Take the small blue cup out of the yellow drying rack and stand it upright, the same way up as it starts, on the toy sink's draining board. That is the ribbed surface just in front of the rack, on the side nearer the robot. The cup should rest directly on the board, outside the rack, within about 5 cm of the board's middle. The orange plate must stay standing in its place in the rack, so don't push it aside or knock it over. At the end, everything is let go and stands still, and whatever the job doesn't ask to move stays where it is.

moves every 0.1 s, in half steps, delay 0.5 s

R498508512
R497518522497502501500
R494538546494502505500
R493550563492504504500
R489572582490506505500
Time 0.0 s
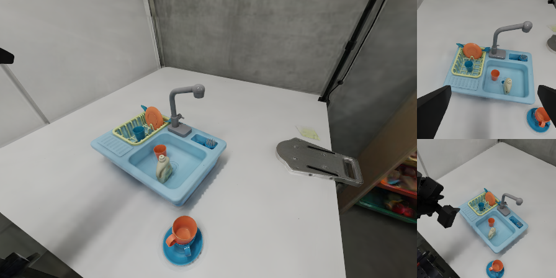C541 R433516308532563571591500459087

R485584594489506507500
R484594596487506508493
R485598594485508508493
R488600591485508508491
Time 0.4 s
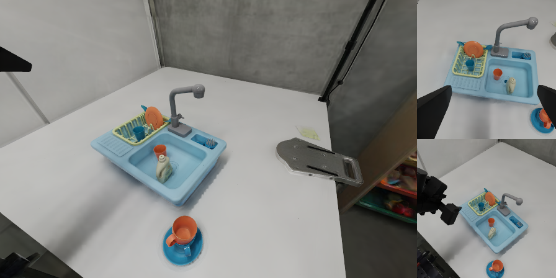C541 R432523316531566568591500458086

R489602589485508508500
R492606584487508508492
R495608582487508508500
R501608578487506508493
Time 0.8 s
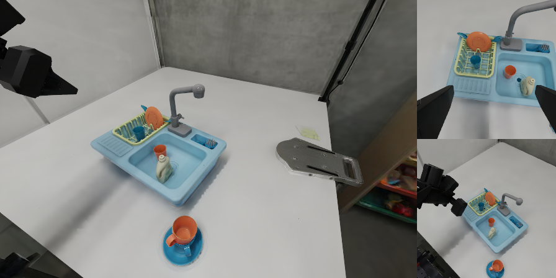C541 R429542334531574560589501454076

R508610576487506507500
R512596562490506505500
R513584552492506506500
R513558533494504505500
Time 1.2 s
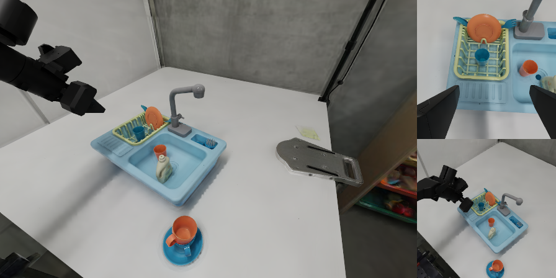C541 R427566353530582549585500448065

R510538522495502503500
R503518509
R499506504
hold
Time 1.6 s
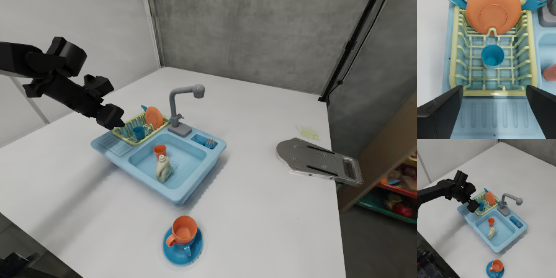C541 R429584364528586542583500445063

hold
hold
R505506506
R511514512
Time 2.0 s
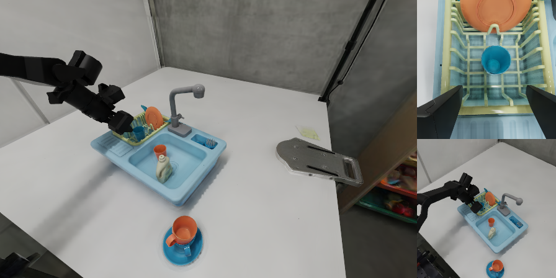C541 R430589366528587540583499444063

R520530523
R526542529
R523548528
R517548524
R511534518500500500495
R508524513500500500495
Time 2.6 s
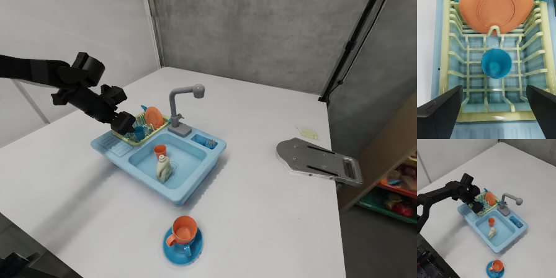C541 R432592369528587540583500444063

R504512508500500500490
R503508503500498500490
R501502503502498501490
R500502500500500500490
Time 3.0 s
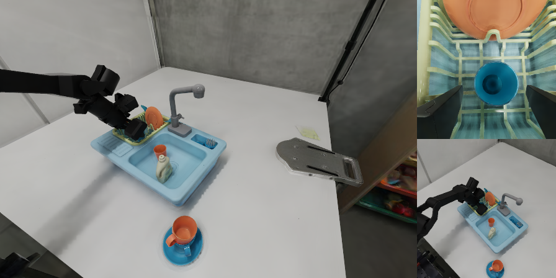C541 R436601373528587540582499443059

R500502500500500500490
R500498500500500500490
R500500500500500500495
R500488500500500500490
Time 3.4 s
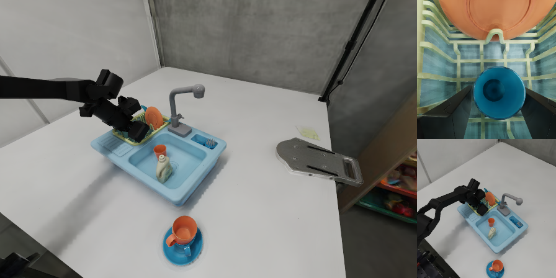C541 R437603374527587540583500444041

R500478500500500500490
R500452500500500500495
R500430500500500500490
R494424492500500500495
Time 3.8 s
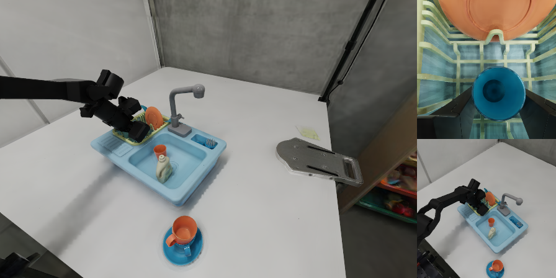C541 R437603374527587540583500444034

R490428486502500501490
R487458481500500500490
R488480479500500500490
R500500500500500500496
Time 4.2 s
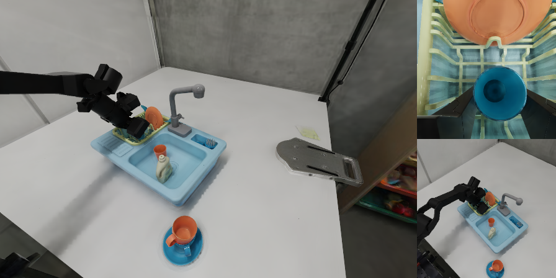C541 R437593374527588540583499444023

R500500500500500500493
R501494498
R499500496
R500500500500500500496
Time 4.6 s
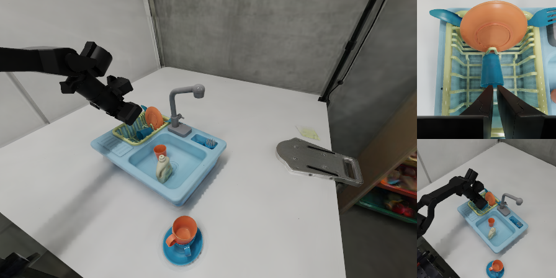C541 R435585371527587540583500444007

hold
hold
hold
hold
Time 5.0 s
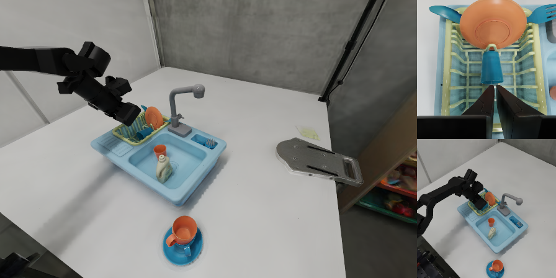C541 R435585371527587540583500444001

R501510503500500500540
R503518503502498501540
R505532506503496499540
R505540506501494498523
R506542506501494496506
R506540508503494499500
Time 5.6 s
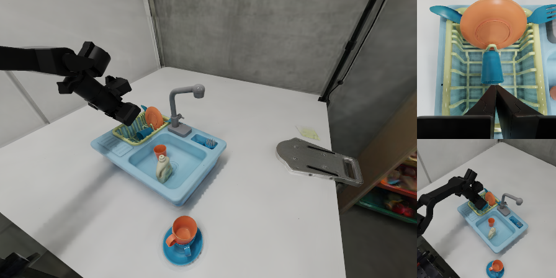C541 R435586371527587541583500444019

R508540509
R508540509503496499500
R509538511
R507538511
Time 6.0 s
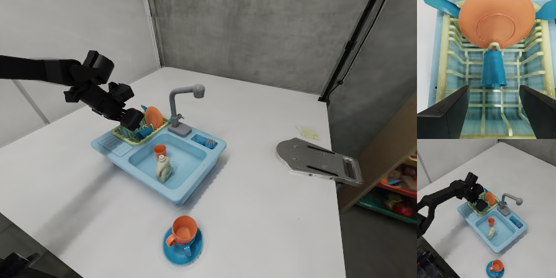C541 R436592372527586543585500447053

R507530511
R505524510
R505518510
R504516508
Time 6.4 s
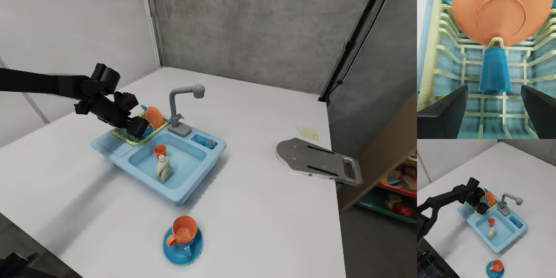C541 R437601374526585545586500450053

R505510504500500500495
R504502501500500500495
R502500501500500500490
R500500500500500500490
